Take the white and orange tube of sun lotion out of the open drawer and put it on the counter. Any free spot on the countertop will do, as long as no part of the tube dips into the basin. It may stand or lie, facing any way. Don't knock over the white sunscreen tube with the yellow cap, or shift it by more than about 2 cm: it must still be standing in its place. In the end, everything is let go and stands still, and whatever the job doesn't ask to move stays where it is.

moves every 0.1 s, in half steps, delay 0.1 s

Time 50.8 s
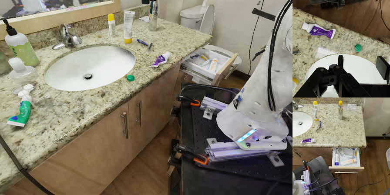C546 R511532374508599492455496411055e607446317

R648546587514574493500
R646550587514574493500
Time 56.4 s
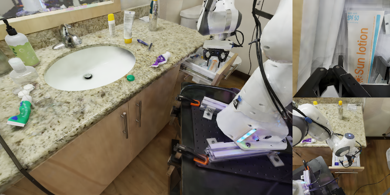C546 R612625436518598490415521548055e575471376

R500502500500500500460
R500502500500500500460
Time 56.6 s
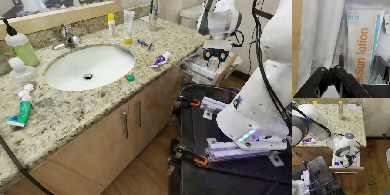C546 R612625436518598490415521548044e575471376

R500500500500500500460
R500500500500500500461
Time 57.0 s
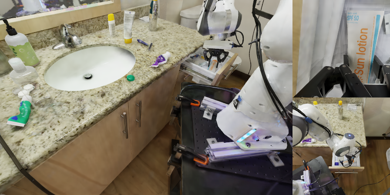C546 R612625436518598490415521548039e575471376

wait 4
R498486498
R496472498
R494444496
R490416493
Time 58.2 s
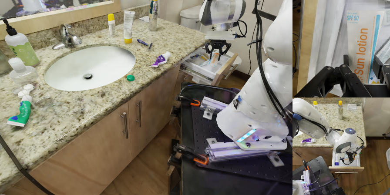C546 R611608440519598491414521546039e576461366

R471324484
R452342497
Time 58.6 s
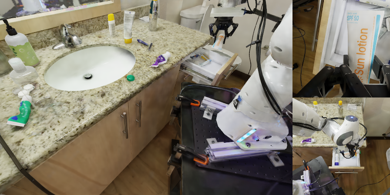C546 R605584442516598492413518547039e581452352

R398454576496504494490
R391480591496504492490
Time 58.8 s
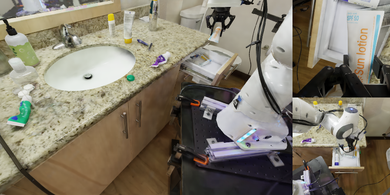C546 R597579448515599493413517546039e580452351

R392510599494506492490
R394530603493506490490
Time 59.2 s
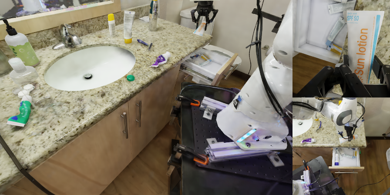C546 R580581462515599493413517546039e570460361

R465568548494506492490
R484564529496506494490
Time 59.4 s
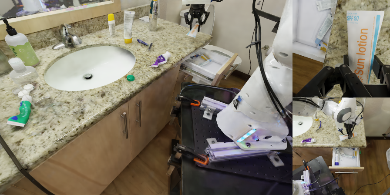C546 R575587466516598492413518546039e566465366

R497544516496506496490
R503528512498506496490
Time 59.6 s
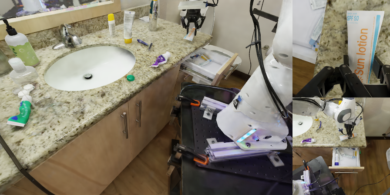C546 R575592467517598490413520546039e563468369

R503510510
R500498508
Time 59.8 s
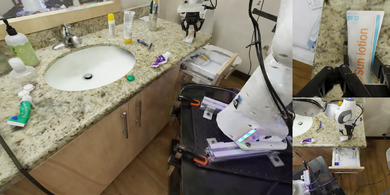C546 R575594468518598490414520546039e563470371

hold
hold
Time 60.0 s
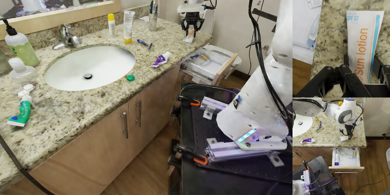C546 R575594468518598490414520546039e563470371

hold
hold
R500496500500504498540
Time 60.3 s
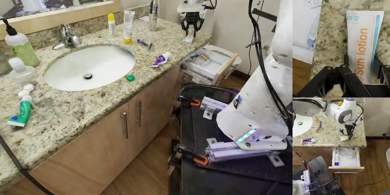C546 R575594469518598490414520546039e563470371

R500494498500504498540
R498490498500502498540
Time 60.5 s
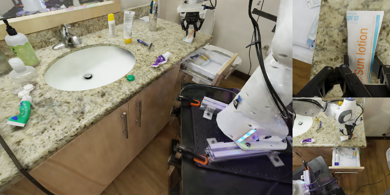C546 R575594469518598490414520547046e563470371

R498486498500500498539
R496470498498500498530
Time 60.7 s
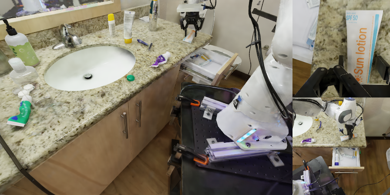C546 R575593469518598491415520548062e563470371

R494454496498500498522
R494424496498500498514
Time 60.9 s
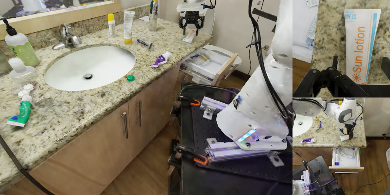C546 R574592470517598491415520548079e563470371

R494398494498500498505
R499376490
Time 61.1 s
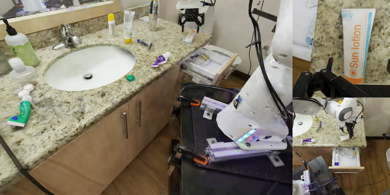C546 R573587471516598490415519548084e563469370

R505366486
R509382481
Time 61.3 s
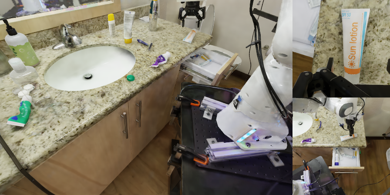C546 R572578472516598490414518548084e565466368

R511404479
R511440479498498494500
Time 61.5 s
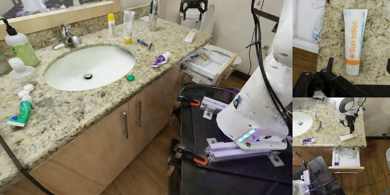C546 R572570472515598491414518548084e566464365

R511468479498498494500
R511484481498498492500
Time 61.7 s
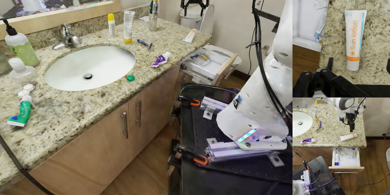C546 R572567472515598491414517548084e567463364

R513490481498498492500
R513490481498498492500
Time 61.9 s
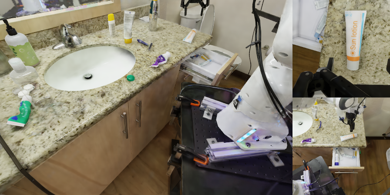C546 R572567472515598491414517548084e567462364

R513490481498498492500
R509492483498500494500
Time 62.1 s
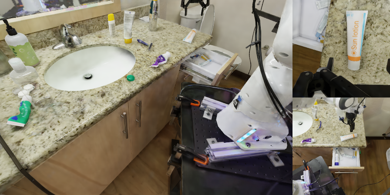C546 R573567471517598490414519548084e567462364

R505494486
R503496490
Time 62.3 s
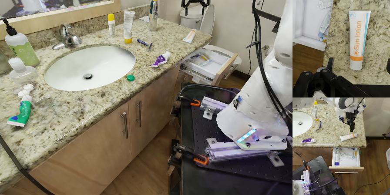C546 R573566470518598490415521548084e567462363

R502498492
R502498496
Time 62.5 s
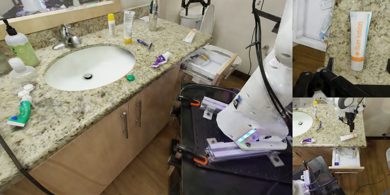C546 R573566470519598489415521548084e567462363

hold
hold
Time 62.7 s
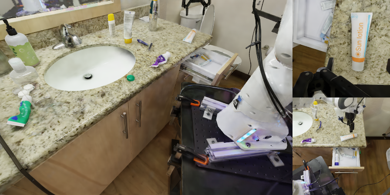C546 R573566469518598489415521548084e567462363

hold
hold
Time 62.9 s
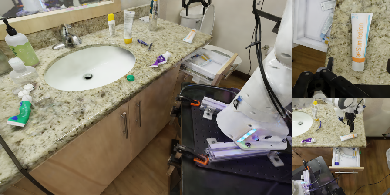C546 R573566469518598489415521548084e567461363

hold
hold
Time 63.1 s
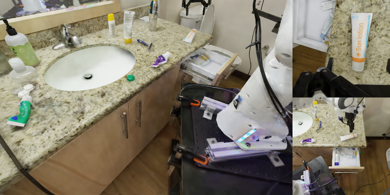C546 R573566469518598489415521548084e567461363

hold
hold
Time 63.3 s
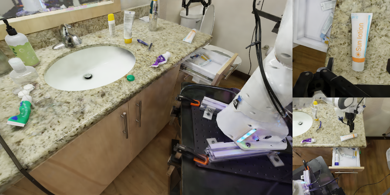C546 R573566469518598489415521548084e567461363

hold
hold
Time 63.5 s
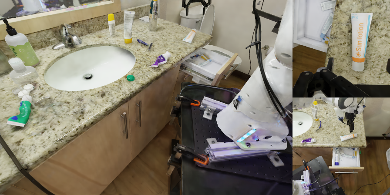C546 R573566469518598489415521548084e567461363

hold
hold
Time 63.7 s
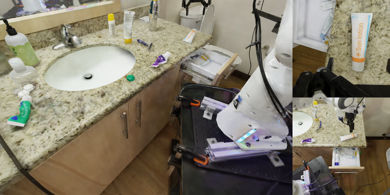C546 R573566469518598489415521548084e567461363

hold
hold
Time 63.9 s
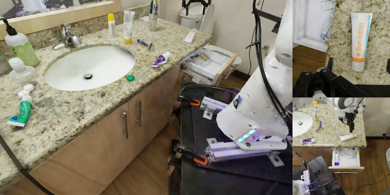C546 R573566469518598489415521548084e567461363

done
